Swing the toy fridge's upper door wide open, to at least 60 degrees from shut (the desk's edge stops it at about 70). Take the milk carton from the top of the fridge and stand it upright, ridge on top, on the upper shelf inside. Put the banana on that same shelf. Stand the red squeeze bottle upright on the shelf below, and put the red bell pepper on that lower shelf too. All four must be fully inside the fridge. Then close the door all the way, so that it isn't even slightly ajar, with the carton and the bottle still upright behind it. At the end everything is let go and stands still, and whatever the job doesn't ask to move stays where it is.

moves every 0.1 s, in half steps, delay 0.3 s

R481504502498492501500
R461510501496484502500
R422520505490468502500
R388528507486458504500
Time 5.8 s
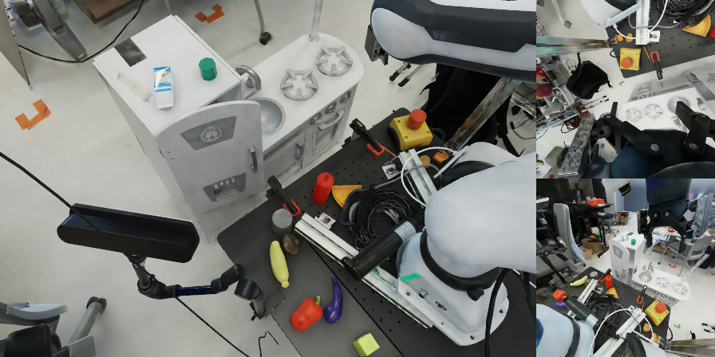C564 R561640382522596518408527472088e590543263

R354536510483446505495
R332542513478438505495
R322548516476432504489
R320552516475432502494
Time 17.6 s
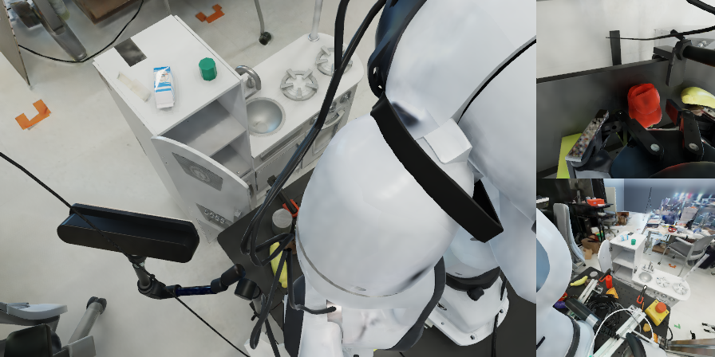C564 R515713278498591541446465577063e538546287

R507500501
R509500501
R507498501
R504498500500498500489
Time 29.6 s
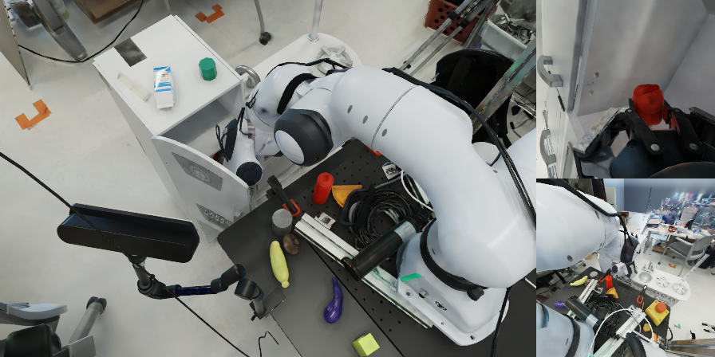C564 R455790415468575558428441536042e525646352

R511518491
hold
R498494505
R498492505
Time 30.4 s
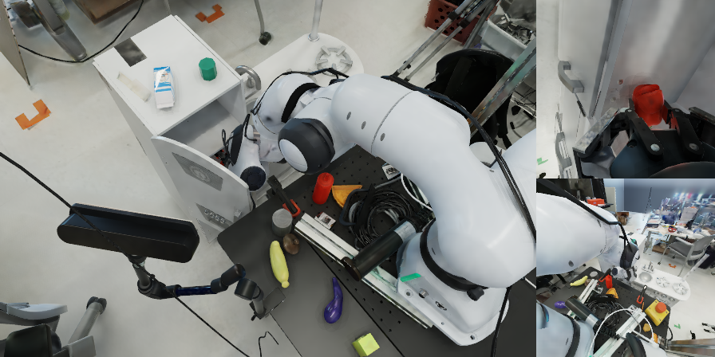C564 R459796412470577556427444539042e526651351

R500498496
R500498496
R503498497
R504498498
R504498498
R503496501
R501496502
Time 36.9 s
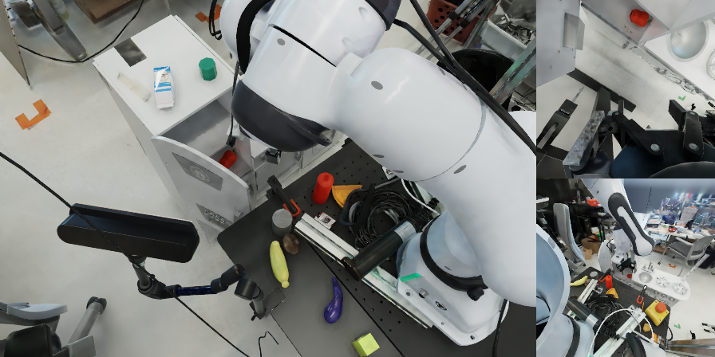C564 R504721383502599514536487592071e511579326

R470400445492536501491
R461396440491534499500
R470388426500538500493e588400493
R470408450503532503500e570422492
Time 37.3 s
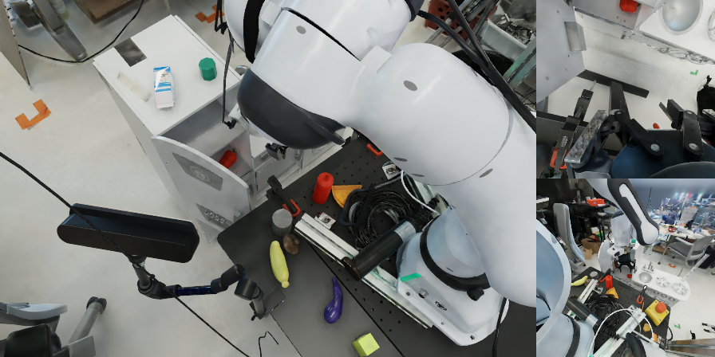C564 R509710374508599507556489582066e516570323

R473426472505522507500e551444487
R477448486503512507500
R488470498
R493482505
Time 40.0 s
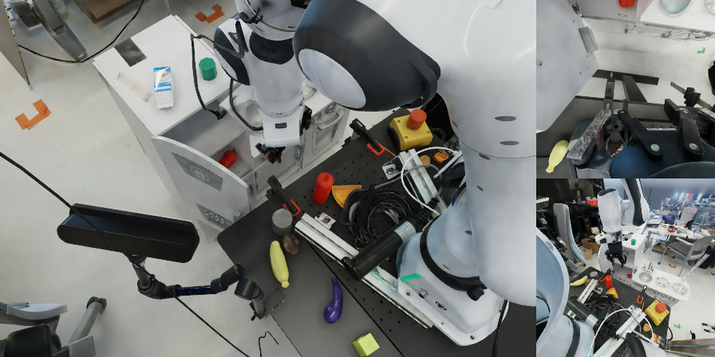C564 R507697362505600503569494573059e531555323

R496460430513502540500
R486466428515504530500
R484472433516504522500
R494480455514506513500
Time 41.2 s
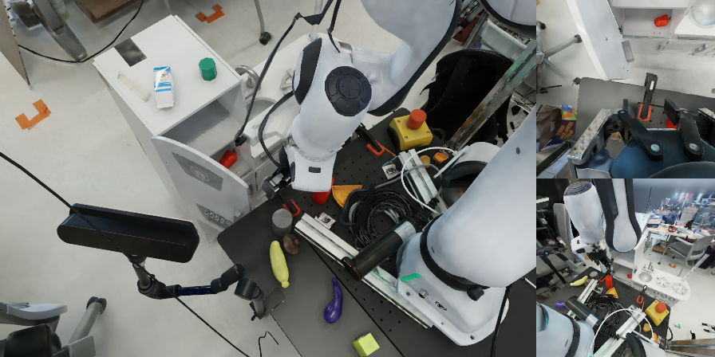C564 R501693340473596506569514571059e558540320

R490488461515512496500
R498488464514514492500
R499488468512514493500
R501490471511514491500
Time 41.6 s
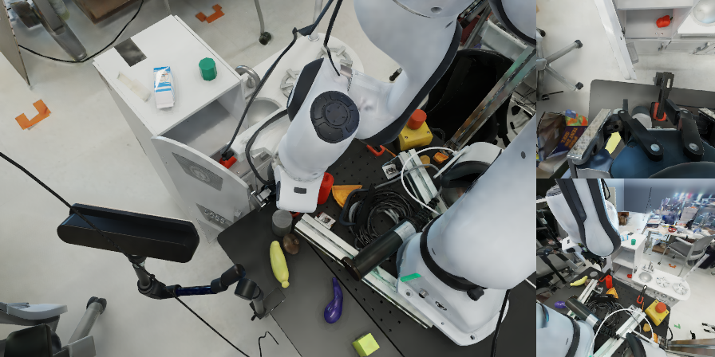C564 R496693332474596510573512567059e558539316

R502492475509514490500
R504492479508514488500
R506494478506512489500
R508494477506514489500
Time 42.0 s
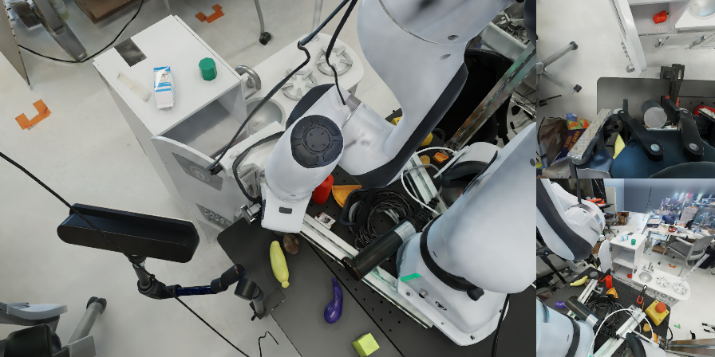C564 R493693327479597514579508561059e559538311

R508494479503514488500
R506494478503516486500
R508494477499516483500
R508496473498520481500
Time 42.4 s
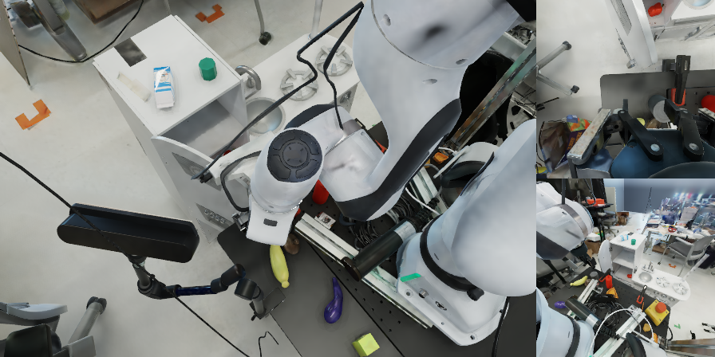C564 R492694322485598514584504555059e559537307

R507496471495522478500
R506498463489528474500
R505502456484534468500
R508506449476538465500
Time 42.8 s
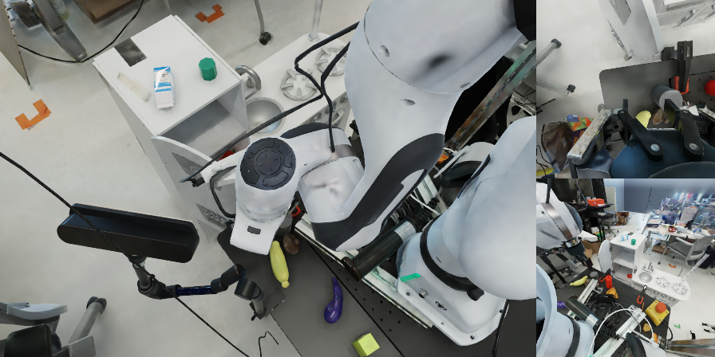C564 R492695318495599512589499545059e558537305

R510512441470540461500
R513518440467536464500
R515522439464532467500
R519520442467524473500
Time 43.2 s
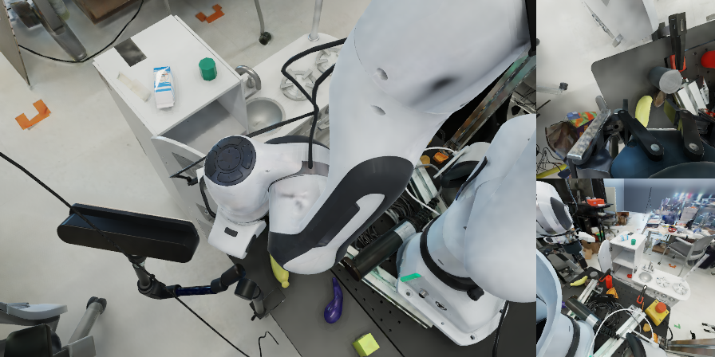C564 R494695312513599502595488527059e556538303

R520516446469518478500
R513508464478510485500
R506502478485506491500
R501498487491502495500
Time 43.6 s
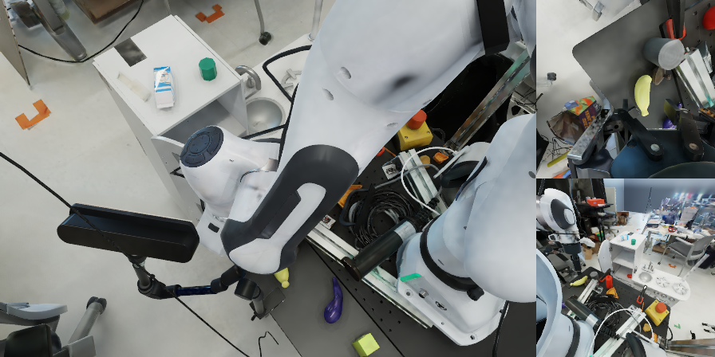C564 R497698304525595484596477515059e550539305

R500494489494502496500
R502494488494500496500
R502494488494500496500
R499496492
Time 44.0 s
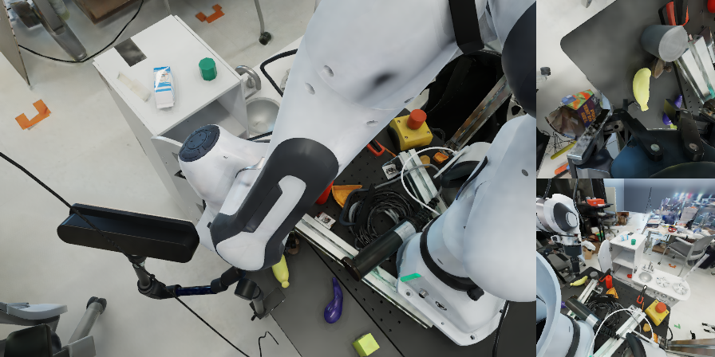C564 R498699302527594480596476514059e548540307

R498498496
hold
hold
hold
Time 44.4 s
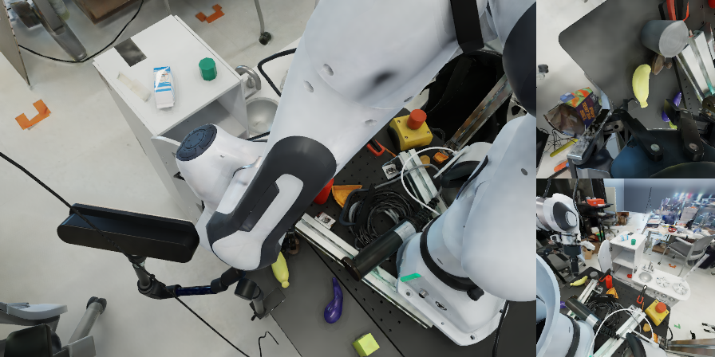C564 R498698301528593478596475514059e548540307

hold
hold
hold
hold
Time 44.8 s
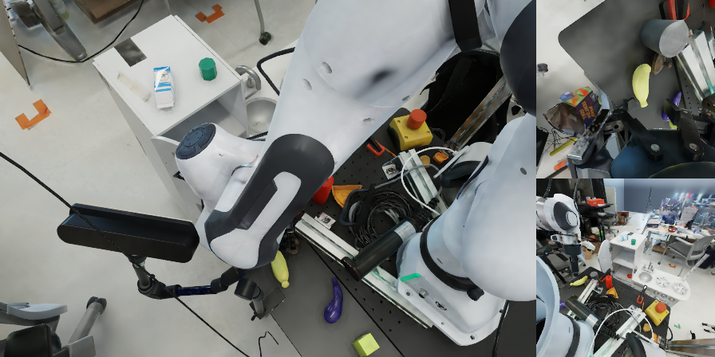C564 R498698301529593477596474515059e547541307

hold
R506520498
R510540498
R515562496501498502500
R520580496
R523580499502496504500
R524576501503494503500
R519558505504494505500
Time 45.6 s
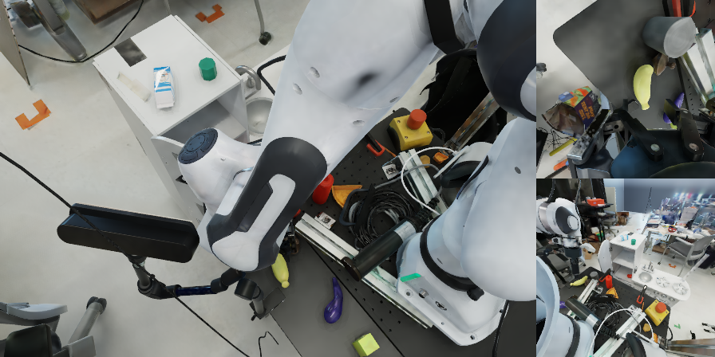C564 R499703300529593476596474515059e543543309

R515542509506494504500
R511524510506496504489
R507512512506496504489
R506504513506496504489
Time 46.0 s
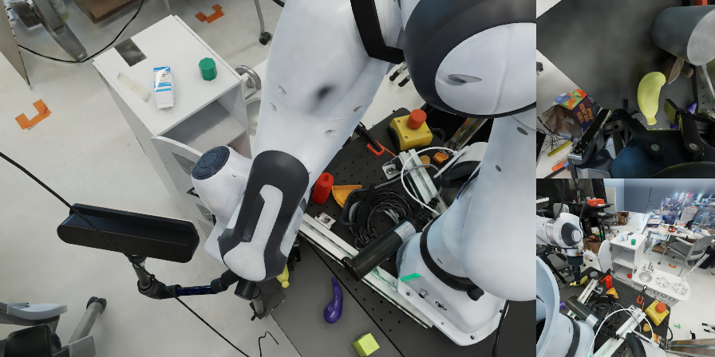C564 R502713298528593475596475515059e536548313

R509498511505496502500
R513498510505496502500
R511498510505496502500
R513498510505496502500
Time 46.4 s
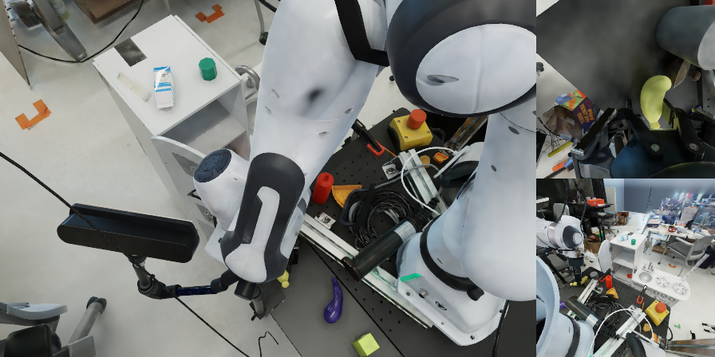C564 R501714298528593475596476515048e535549314

R513498510505496502500
R513498510505496502500
R513498510505496502500
R509498511505496502489
R508498509505498502489
R508498509505498502490
R509492507
R509492505
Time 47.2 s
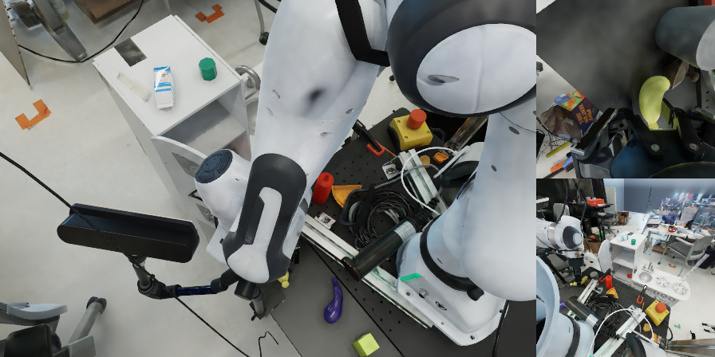C564 R501714299527593476596476516037e535549314

R504490505
R502492504
R500492504
R500492504
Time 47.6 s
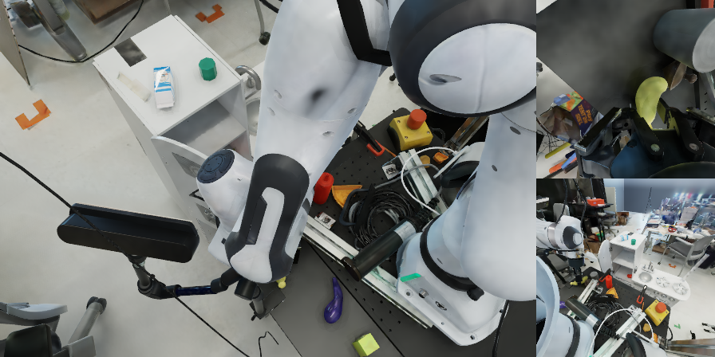C564 R502714299528593477596476517037e535548314

R500492504
R502492504504500500463
R501492502503502501463
R500494500502502499464
R499496498502502499473
R499496498500502500473
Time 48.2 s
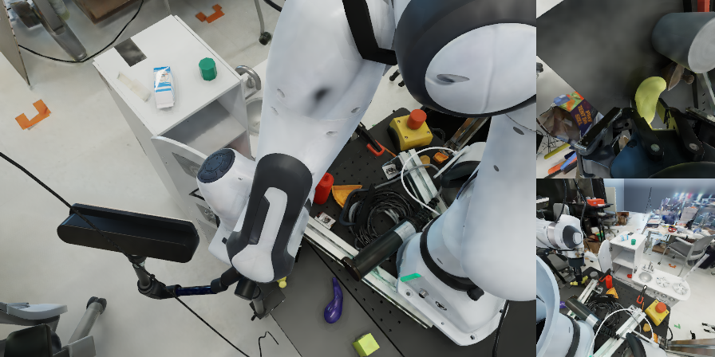C564 R502713300527594478596476517027e536548313

R499494498499500498473
R496480500
R493464499
R490448498
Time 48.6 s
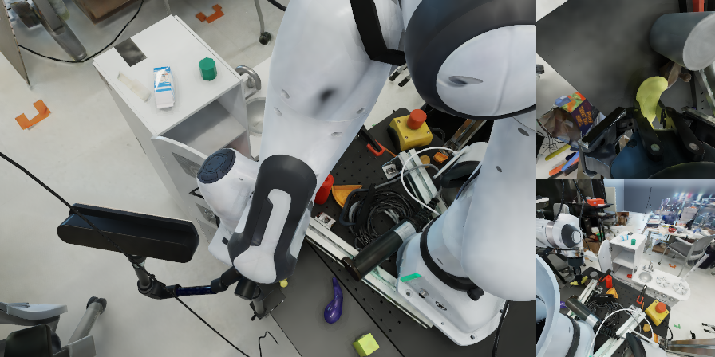C564 R502712300527594479596476517027e537547312

R489436496
R492422512501494502490
R495410528505486507490
R506412560511470510490
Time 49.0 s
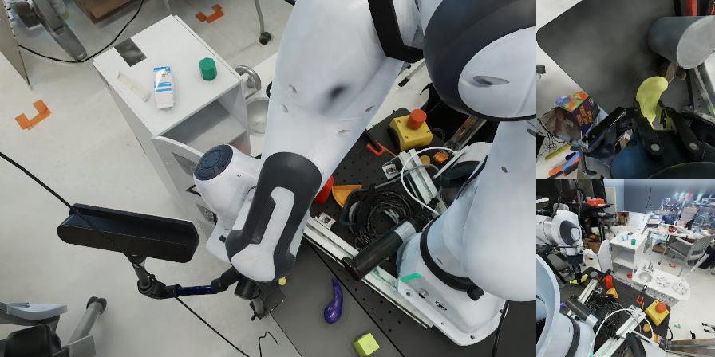C564 R501708300527594480596476517027e542544310

R519418585516452511490
R529434607517440510490
R533450617518434507490
R532464626518430506490
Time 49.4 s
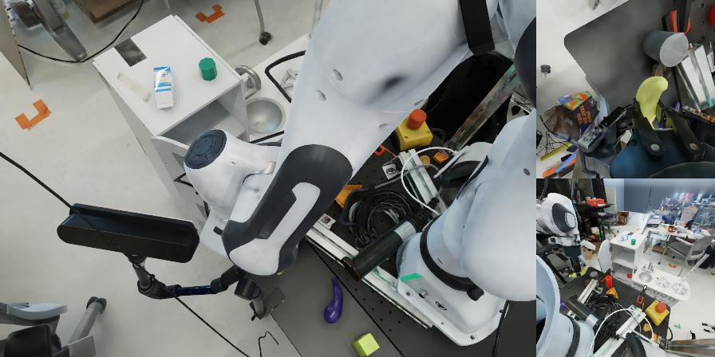C564 R499696307524596489594480527027e553539305

R529474629517426504490
R519486631512424503490
R514494633511424504490
R509500622507432501490
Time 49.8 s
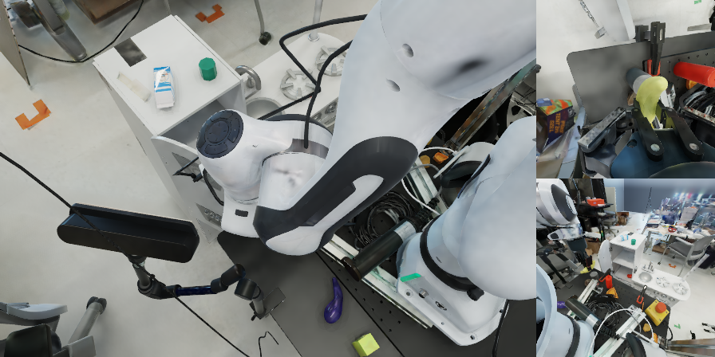C564 R504689325521597509580478555027e563536301

R505506613504438500490
R499510594502448499490
R495514580499456498490
R494518553497470497490
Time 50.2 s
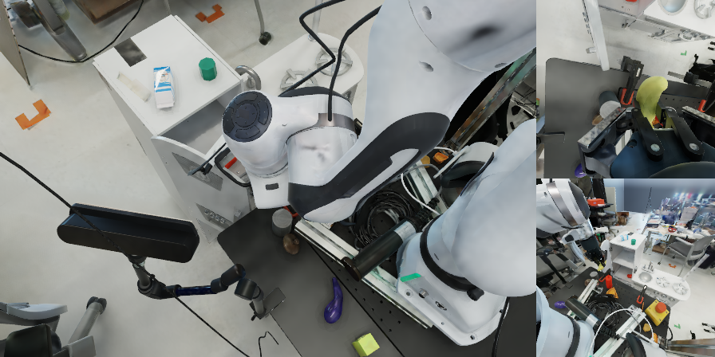C564 R506688343513597522556474579027e566535303

R494520531495482498490
R491518519495490498490
R491516515497494497490
R492514517497494497490
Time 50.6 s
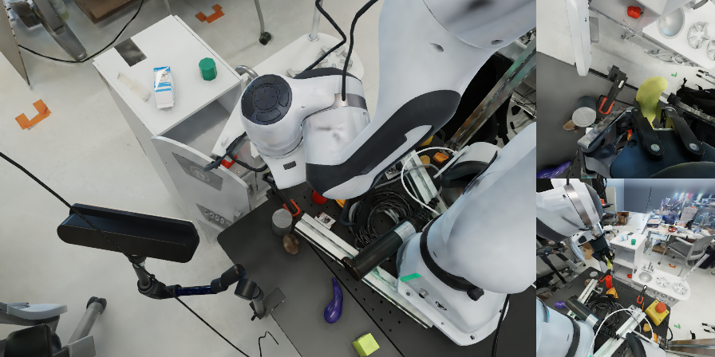C564 R506688352509596525543473586027e567535305

R492514517497496497490
R492514517
R492512512
R494508507
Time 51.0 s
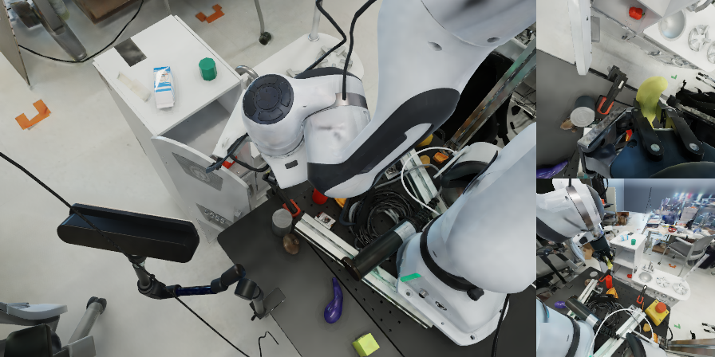C564 R506688352509596525541474587027e566536306

R496502502
hold
R501494497
R503494497
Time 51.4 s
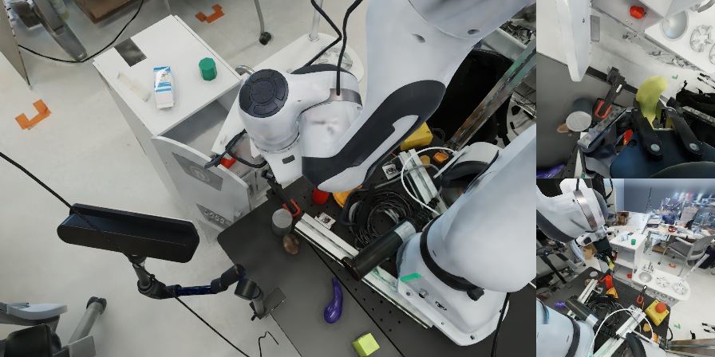C564 R505690354509597523540475588027e563536309

R503494497
R504494498
R504494498
R506494499
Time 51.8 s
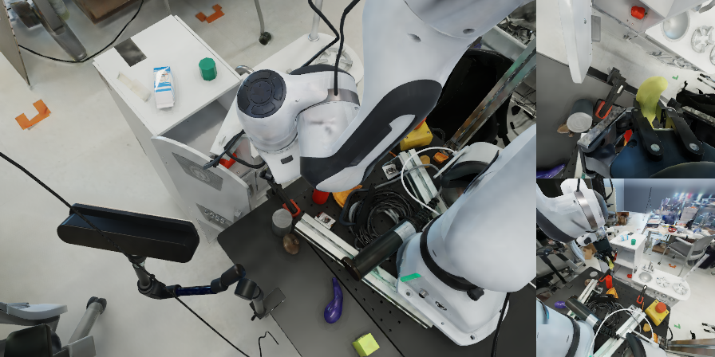C564 R504690354509597524540475588027e563536309

R506494499
R506494499
R506496498
R506496498
R504498498
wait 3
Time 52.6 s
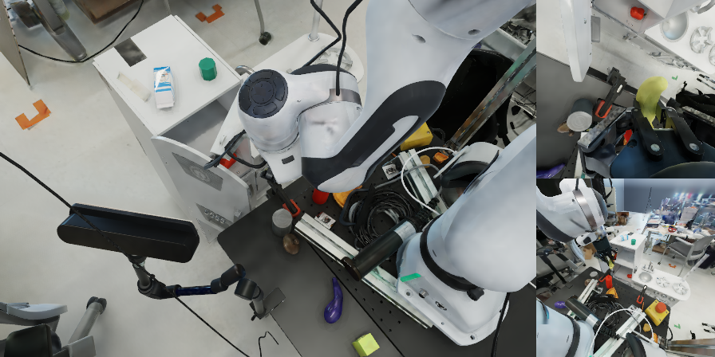C564 R505690354509597524540474588027e564536308

hold
R499506518499492498490
R497510538499482498490
R491524576501462497490
R482538606501446497490
R469564626499434498490
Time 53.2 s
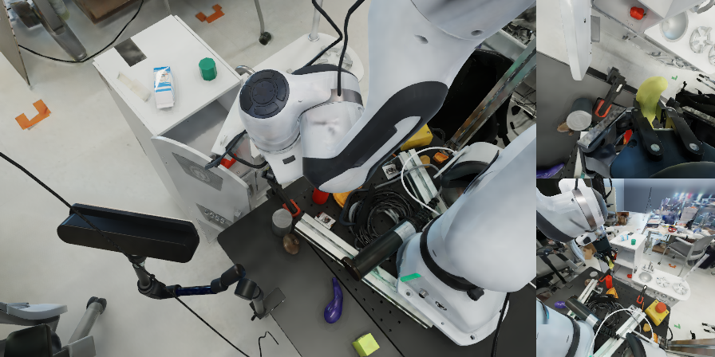C564 R505689354509596525538474589027e564536309

R459590633496426495490
R451608619495428493490
R444620602497430493490
R438622579498436494490e410598641
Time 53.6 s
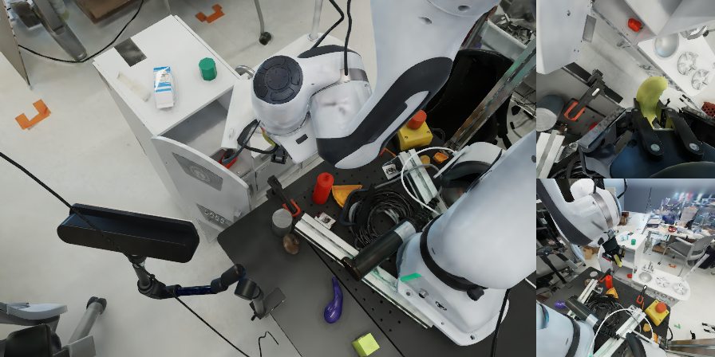C564 R504691370501595531510469595027e560539317

R435620563499438494490e417602625
R432616549498442496490
R428612540499444498490
R424612531502446499490
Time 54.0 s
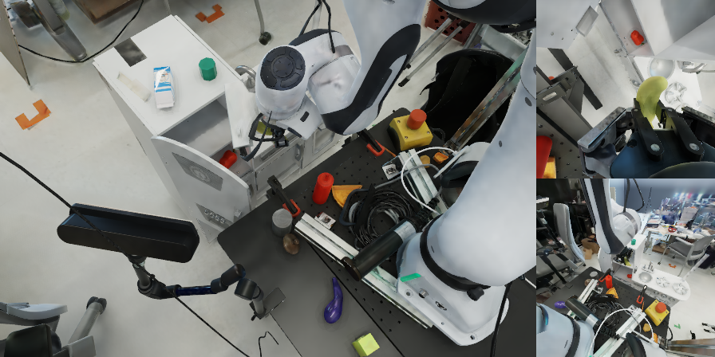C564 R498704384494595531476469592027e550549334

R422614527502446499490e417614566
R416614523506446499490e419616559
R411614521508446499490
R401606523518448497490
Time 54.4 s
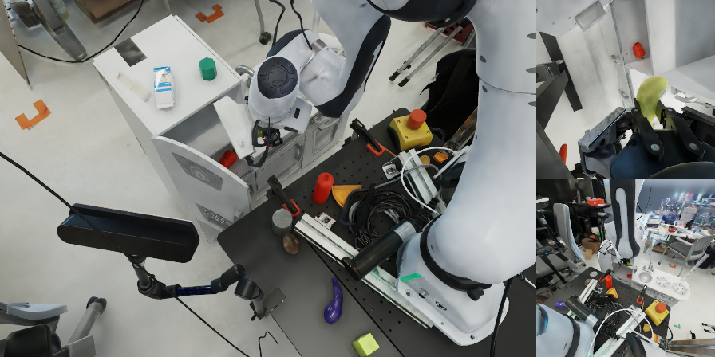C564 R489715389486594531451466580027e542560345

R395596523525452498490
R398582535532464499490
R403568544535474500490e428582494
R424558550532488499490e428574483
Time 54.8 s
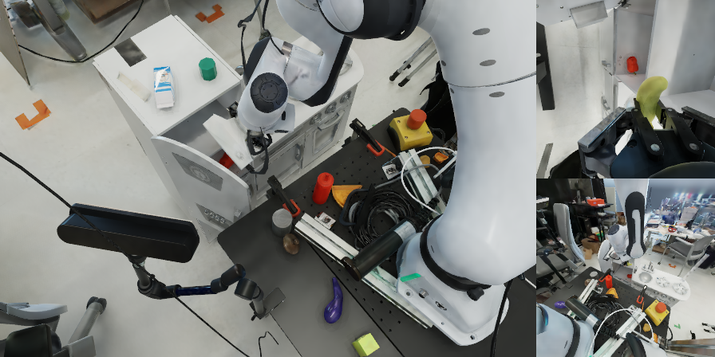C564 R476726393478591535431460560027e534572350

R440554554528498499490
R458552549523502497490
R474552546516506497490
R489554540511508495490
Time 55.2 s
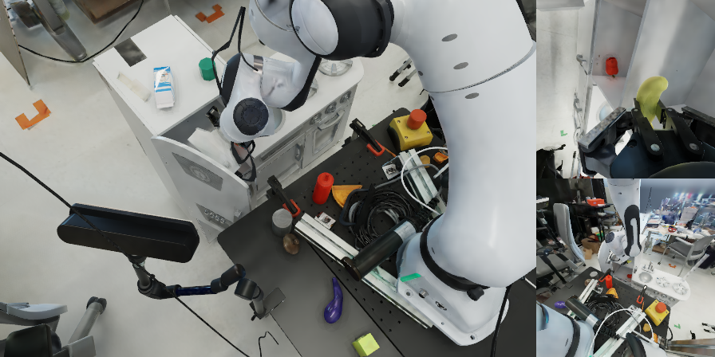C564 R462730401473583548427450546027e527580351

R497554534507508495490e460556489
R499554524504504494490e461554486
R498554516504502494490
R497550503
